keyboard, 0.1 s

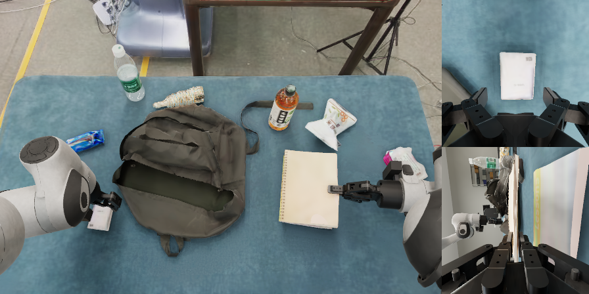R 313 787 200, -96 25 15, 24 97 -5, 8. L -343 830 164, -1 99 -13, -100 0 8, 81. Camera 876, 0 92 39, 100 0 0

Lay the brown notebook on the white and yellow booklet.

R> f4 x8 L> f3 x1
